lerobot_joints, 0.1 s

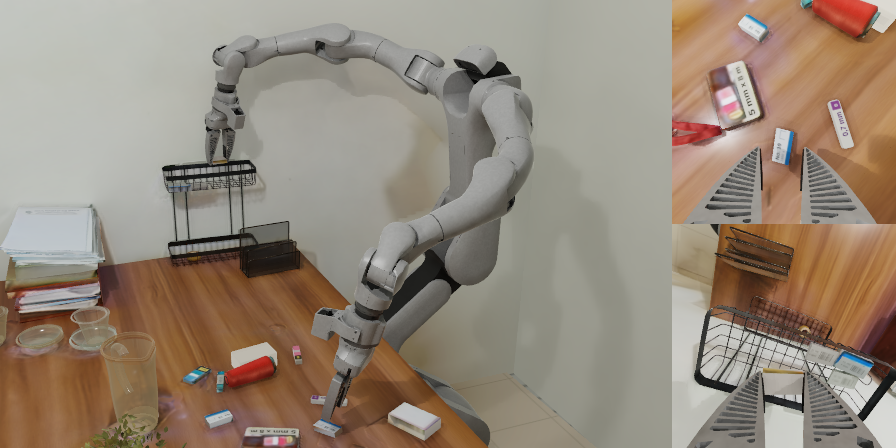R joints 38 -49 -146 -53 13 25 71, 595 -550 339, 11 -24 -96, 94 35 2, 51. L joints 32 60 62 -57 -18 32 -57, 576 491 62, 24 -15 -96, -68 -73 -5, 51. Camera 1005 1686 932, -32 -88 -34, -94 34 0
{"right_j1.pos": 38.1, "right_j2.pos": -48.6, "right_j3.pos": -145.5, "right_j4.pos": -52.9, "right_j5.pos": 13.5, "right_j6.pos": 24.8, "right_j7.pos": 70.8, "right_grip.pos": 42, "left_j1.pos": 32.5, "left_j2.pos": 60.0, "left_j3.pos": 62.3, "left_j4.pos": -56.9, "left_j5.pos": -18.1, "left_j6.pos": 31.6, "left_j7.pos": -57.2, "left_grip.pos": 43}

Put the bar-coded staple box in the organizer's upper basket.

{"right_j1.pos": 35.9, "right_j2.pos": -48.8, "right_j3.pos": -146.2, "right_j4.pos": -54.4, "right_j5.pos": 12.8, "right_j6.pos": 22.9, "right_j7.pos": 68.0, "right_grip.pos": 39, "left_j1.pos": 32.5, "left_j2.pos": 56.8, "left_j3.pos": 62.8, "left_j4.pos": -51.7, "left_j5.pos": -17.6, "left_j6.pos": 28.8, "left_j7.pos": -56.7, "left_grip.pos": 44}
